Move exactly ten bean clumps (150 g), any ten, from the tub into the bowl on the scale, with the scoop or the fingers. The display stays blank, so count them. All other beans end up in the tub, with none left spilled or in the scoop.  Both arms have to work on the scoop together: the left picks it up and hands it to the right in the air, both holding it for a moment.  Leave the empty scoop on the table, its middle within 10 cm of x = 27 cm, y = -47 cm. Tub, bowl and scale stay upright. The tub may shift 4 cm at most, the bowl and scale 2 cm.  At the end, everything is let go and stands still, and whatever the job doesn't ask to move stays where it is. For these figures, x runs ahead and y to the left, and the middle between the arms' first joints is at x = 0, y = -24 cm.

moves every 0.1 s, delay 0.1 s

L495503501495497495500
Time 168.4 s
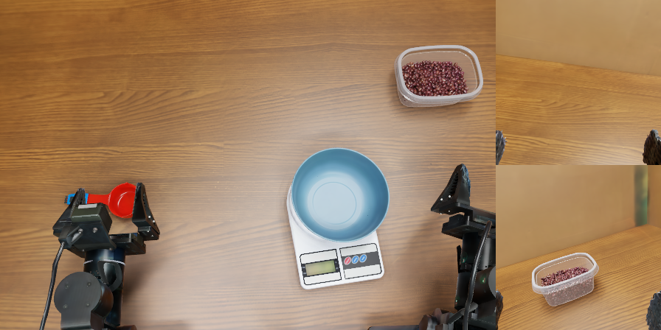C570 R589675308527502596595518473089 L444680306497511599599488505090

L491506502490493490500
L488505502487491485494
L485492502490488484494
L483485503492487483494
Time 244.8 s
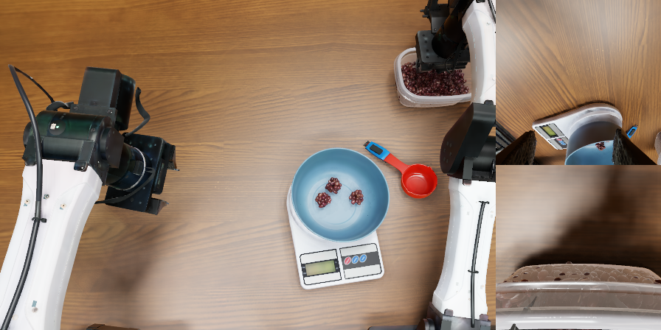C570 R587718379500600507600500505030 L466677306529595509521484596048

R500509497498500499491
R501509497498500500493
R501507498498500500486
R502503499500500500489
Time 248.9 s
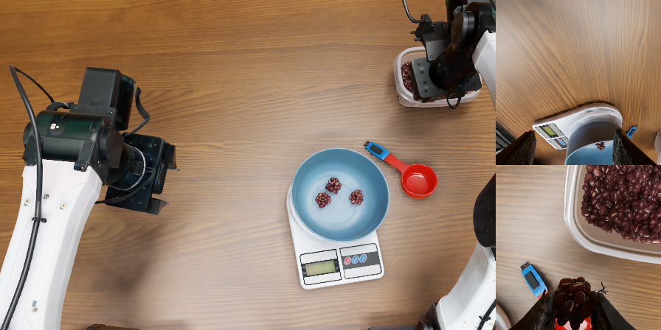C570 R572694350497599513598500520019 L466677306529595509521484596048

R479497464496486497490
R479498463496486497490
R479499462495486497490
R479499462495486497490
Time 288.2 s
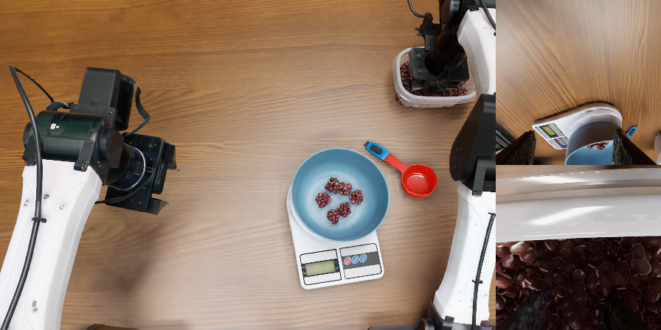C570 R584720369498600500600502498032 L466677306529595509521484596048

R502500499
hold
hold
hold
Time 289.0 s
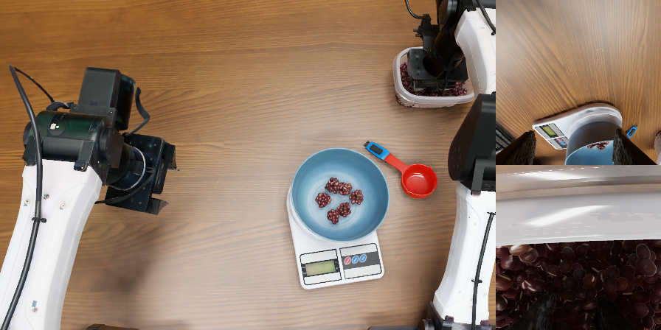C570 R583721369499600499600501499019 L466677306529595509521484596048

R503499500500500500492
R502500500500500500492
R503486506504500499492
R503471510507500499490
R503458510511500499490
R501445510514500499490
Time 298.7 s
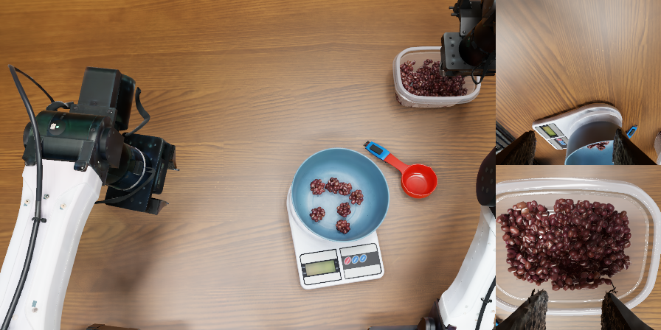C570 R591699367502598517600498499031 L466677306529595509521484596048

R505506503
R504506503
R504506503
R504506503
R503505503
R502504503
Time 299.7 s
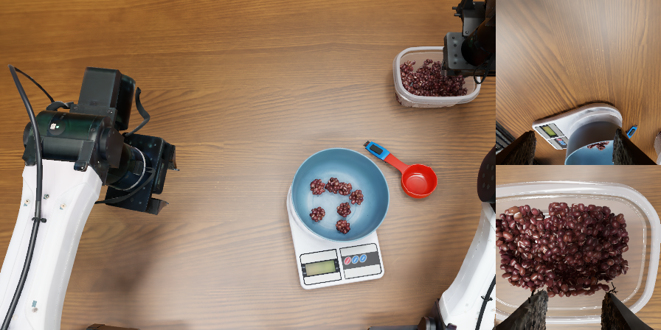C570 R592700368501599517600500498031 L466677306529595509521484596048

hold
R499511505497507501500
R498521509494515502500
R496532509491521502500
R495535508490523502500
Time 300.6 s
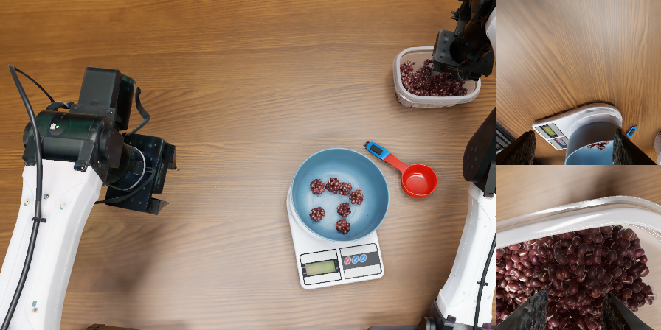C570 R593712373499600509596503473031 L466677306529595509521484596048

R497517494494500498500
R496516493494499498500
R496513493495499498500
R496510493496499498500
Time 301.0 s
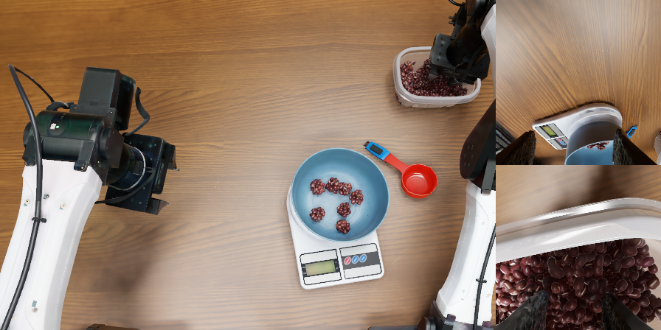C570 R592716372499600505596503471031 L466677306529595509521484596048

R496512491495499498500
R496514489494499498500
R496517488493499499500
R496517488493499499500
R496517488494499499500
R496515489494499498500
R496514488494499498500
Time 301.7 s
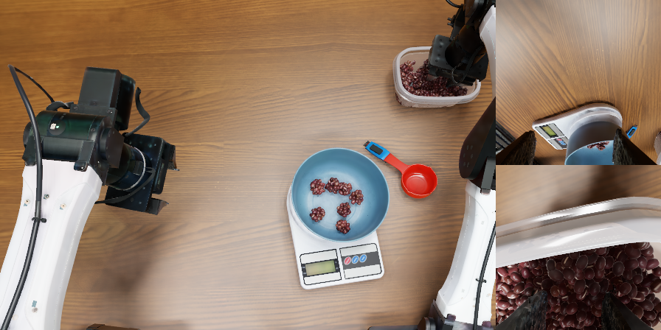C570 R592717372499600505596503471031 L466677306529595509521484596048

R496513488494499499500
R496513487494499499500
R497512488494499499500
R501506492496499498500
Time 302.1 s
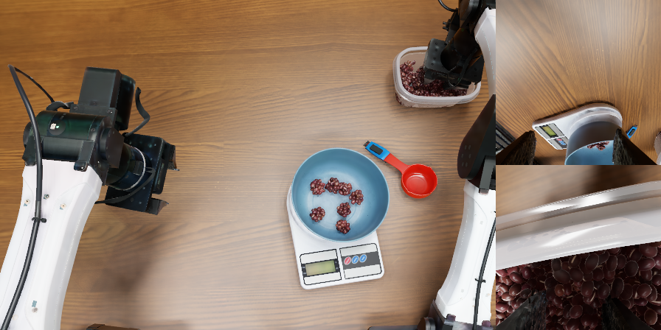C570 R590720370498600501596502472031 L466677306529595509521484596048

R504500498
R503500498
R503500499
R503500498
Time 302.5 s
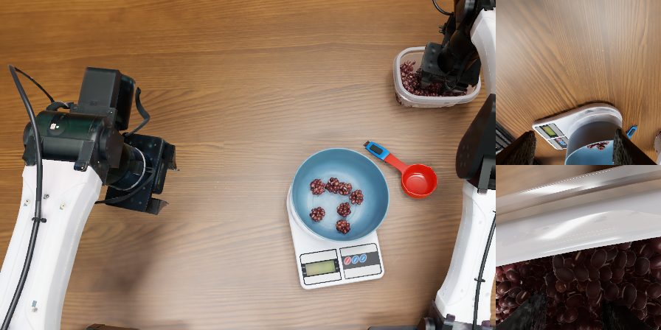C570 R590721370499600501596501473031 L466677306529595509521484596048

R503500499
R503500499
R503500499
R502500499
hold
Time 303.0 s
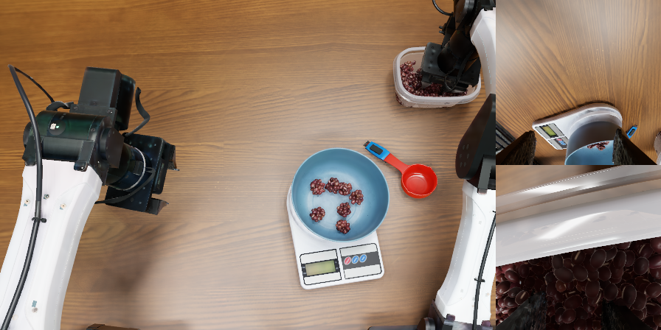C570 R590721370500600500596500473031 L466677306529595509521484596048

hold
hold
R501500500500500500489
R501500500500500500489
R501501501500500500484
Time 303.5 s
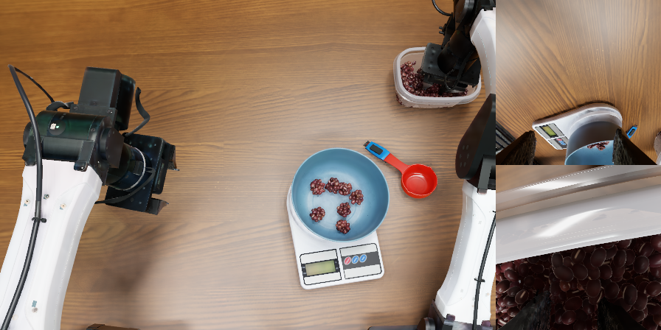C570 R590721369500600499596500473021 L466677306529595509521484596048

R501501502501500500489
R501501503501500500491
R501501502501500501492
R501488506504500500492
R502475510507500500490
R500462511510500499490
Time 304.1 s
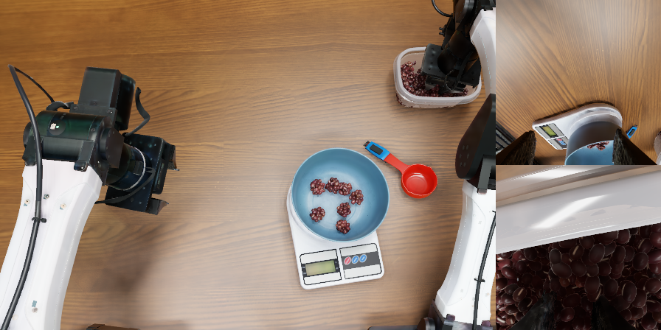C570 R590721369500600499596499473019 L466677306529595509521484596048

R499450512513499499490
R491443509514492499490
R483440505515485500490
R474444500515479500490
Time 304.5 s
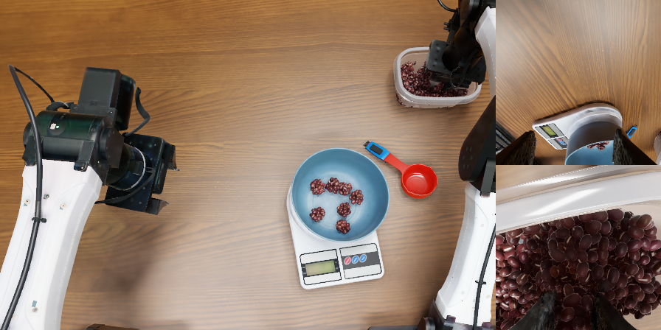C570 R592713369503600505597498476019 L466677306529595509521484596048

R468449495513475500490
R469460497510480501490
R476468502508486502490
R484475505507492503490
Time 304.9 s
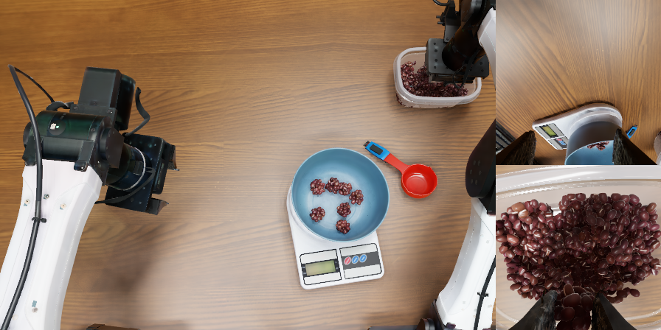C570 R586706367503599511600497494019 L466677306529595509521484596048

R486478504507495503490
R486478504507496503490
R486478504507497504490
R489477505507498503490
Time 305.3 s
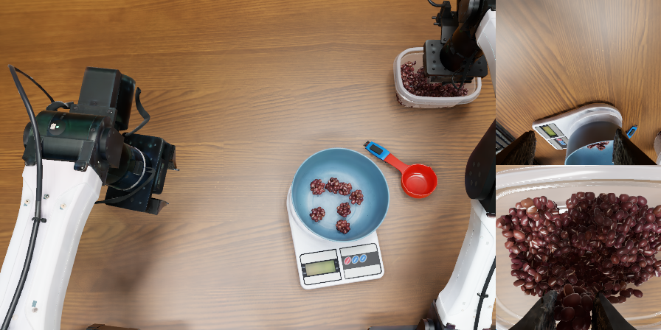C570 R586705367503599512600497496019 L466677306529595509521484596048

R490483505505498503490
R492493502502499502490
R496501501
R499502501
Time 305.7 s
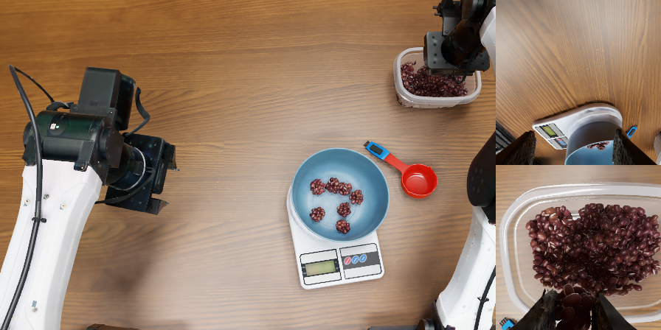C570 R584700368501599517600499498019 L466677306529595509521484596048

hold
hold
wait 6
R491498490499497500490
R482495479498493500490
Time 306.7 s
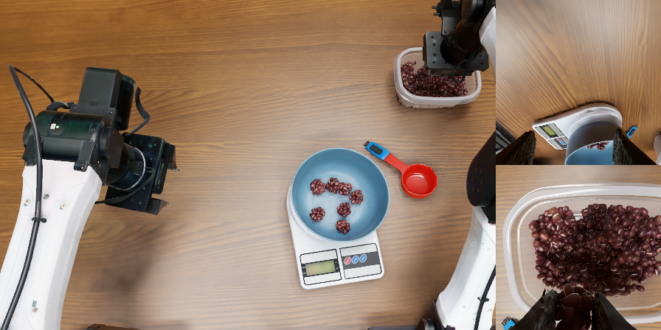C570 R583700368501599517600500498019 L466677306529595509521484596048

R474492469497490499490
R471484467499489499490
R472481468500488499490
R474483467499488499490
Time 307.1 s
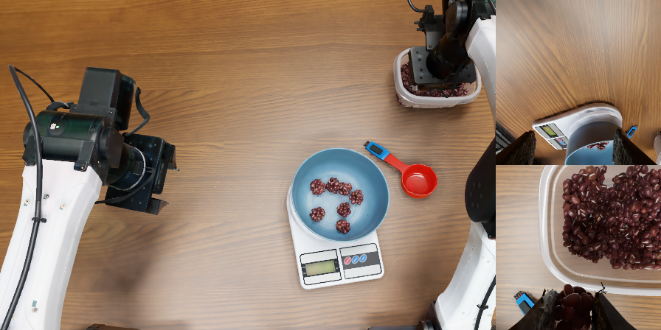C570 R574698358499599513600500508019 L466677306529595509521484596048

R474487466498488499490
R474488464497488498490
R474489463497488498490
R475489463497488498490
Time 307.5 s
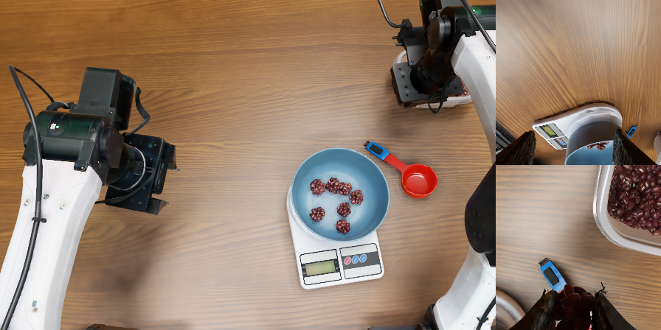C570 R564694348498599510598500520019 L466677306529595509521484596048

R476490463497488498490
R476491462497488498490
R476492462497487498490
R476494462496487498490
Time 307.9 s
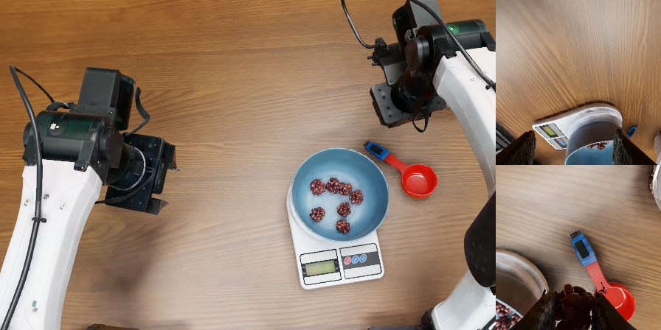C570 R555691337498600508595500532019 L466677306529595509521484596048

R476496462496487498490
R477498462496486498490
R477501462496486497490
R478503462496485497490
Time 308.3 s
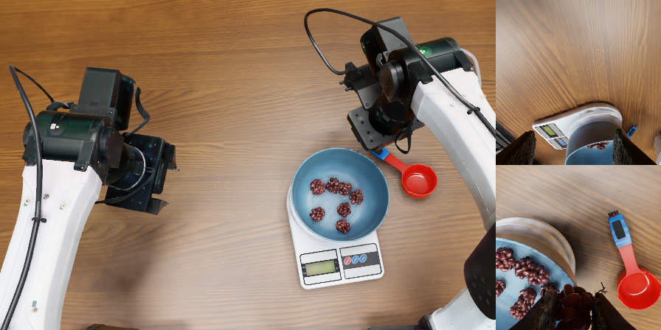C570 R545690326498600504589500546019 L466677306529595509521484596048

R480512464496488498490
R483519466497491498490
R487528472498495498490
R489532476
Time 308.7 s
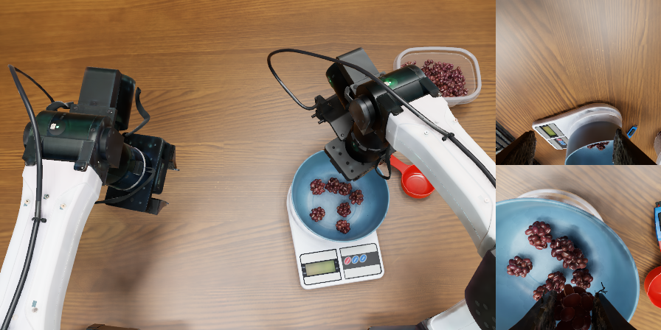C570 R537696316499600500582501557019 L466677306529595509521484596048

R492535478
R493536478
R497523483499503498490
R502512488499503498490
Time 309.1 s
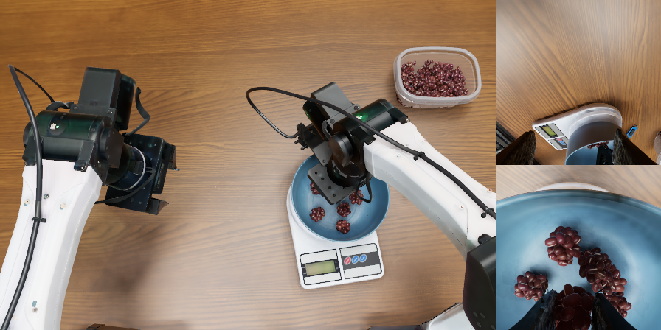C570 R533707311499600500581501558019 L466677306529595509521484596048

R504505494
R505504495
R505504495
R505504495
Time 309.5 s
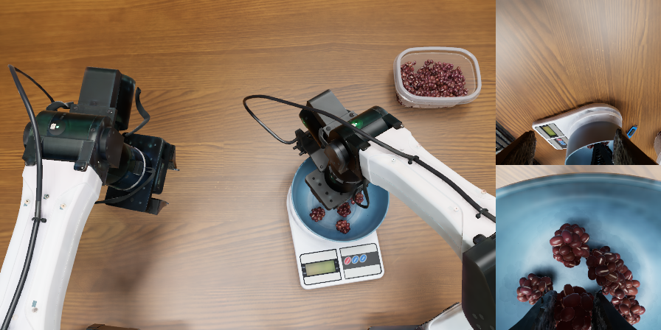C570 R533708310499600499582501557019 L466677306529595509521484596048

R504499497500500499514
R502494499501500499514
R506484505501500500510
R510475511
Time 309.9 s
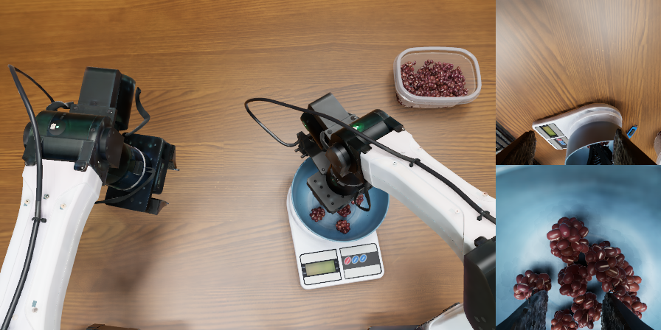C570 R534707309500600498583501556032 L466677306529595509521484596048

R511465520
R512459527504499502500
R515464530504500502500
R518469532504501502500
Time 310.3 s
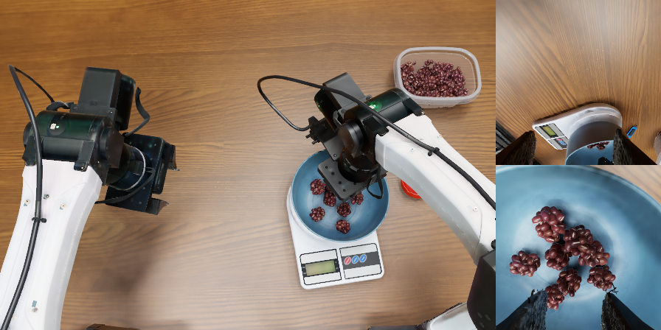C570 R539697314500600499584501554032 L466677306529595509521484596048

R523481534504505501500
R525492535503508501500
R527501534502509500500
R528503533502510500500
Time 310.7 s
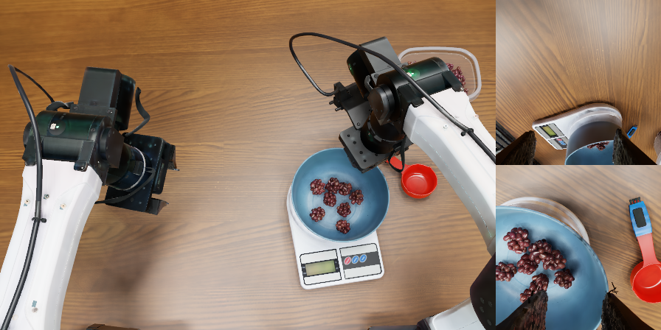C570 R547692324499600503590500544032 L466677306529595509521484596048

R528503535503510500500
R529504536503510500500
R530505535503509500500
R531506534502508500500
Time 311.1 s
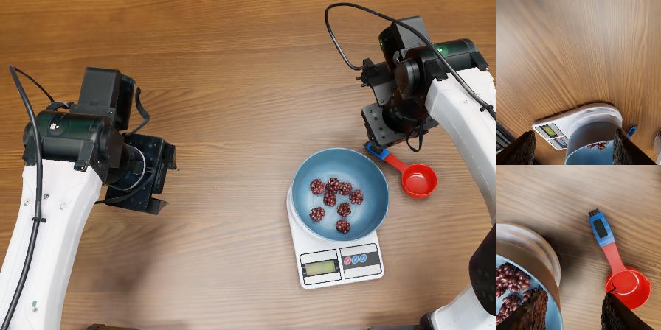C570 R556692334499600507595499532032 L466677306529595509521484596048

R532506534502508501500
R532507534503507501500
R532508533503507501500
R531508532502507501500
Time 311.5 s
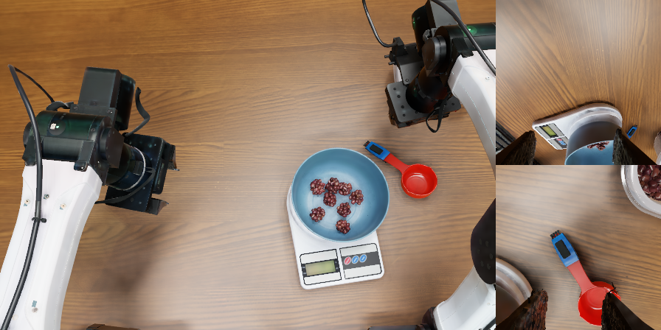C570 R566694343499599510598499521032 L466677306529595509521484596048

R531509533502507501500
R532510533502507501500
R532510532502507501500
R533509532503507501500
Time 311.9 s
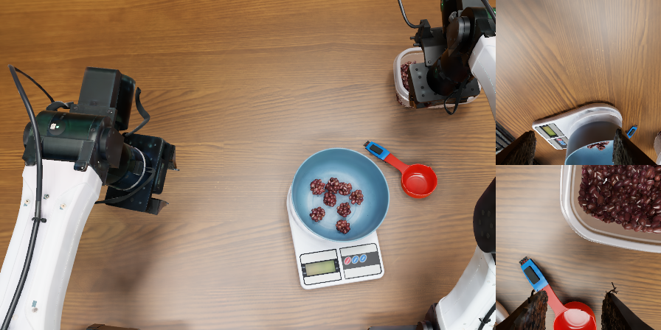C570 R577696352500599512599498511032 L466677306529595509521484596048

R531509530503506501500
R527509527502506502500
R522509523501505502500
R513508515500503502500
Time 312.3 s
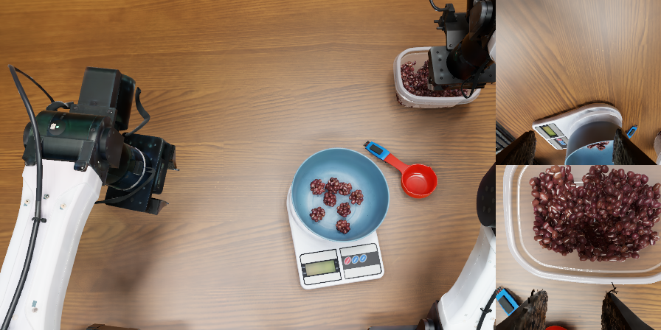C570 R586697361502599516600498504032 L466677306529595509521484596048

R511507511500502502500
R510507511500502502500
R512507511500503502500
R511508510499503502500
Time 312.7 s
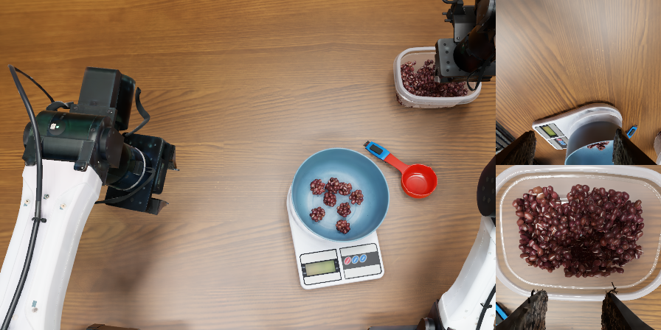C570 R589698364502598517600498502032 L466677306529595509521484596048

R510508508499503503500
R509508509499503503500
R509508508499503503500
R509508508499503502500
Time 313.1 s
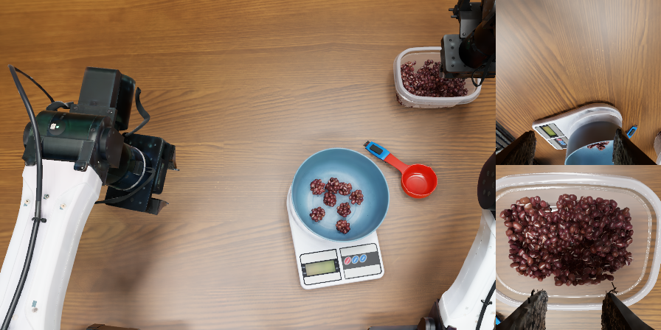C570 R591698366502598517600498500032 L466677306529595509521484596048

R506508506499502502500
R505508504
R504507503
R504507503
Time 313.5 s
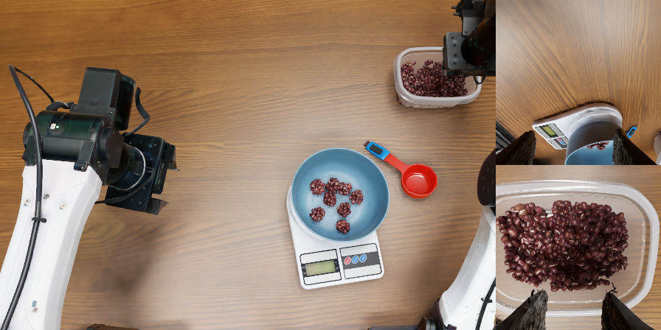C570 R592698367502598518600498499032 L466677306529595509521484596048

R504507503
R503508503
R502507502
R500504501
hold
